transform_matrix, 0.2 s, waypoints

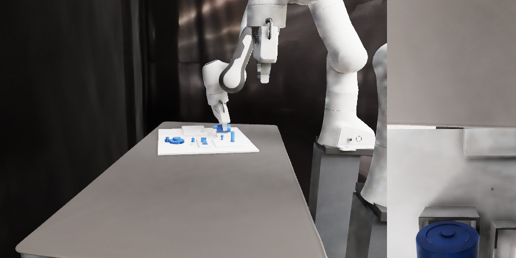R 453 -336 49, -21 -5 -98, 25 -97 0, 32. L 331 255 315, 1 -2 -100, 3 -100 2, 78. Camera 381 1052 374, 14 -96 -23, -99 -15 0
right matrix: 0.946 0.249 -0.206 0.453 0.245 -0.968 -0.049 -0.336 -0.212 -0.004 -0.977 0.049; gripper: 0.032
left matrix: 1.000 0.028 0.011 0.331 0.028 -0.999 -0.016 0.255 0.011 0.016 -1.000 0.315; gripper: 0.078

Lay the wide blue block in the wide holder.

right matrix: 0.946 0.250 -0.205 0.453 0.245 -0.968 -0.049 -0.336 -0.211 -0.004 -0.977 0.045; gripper: 0.028
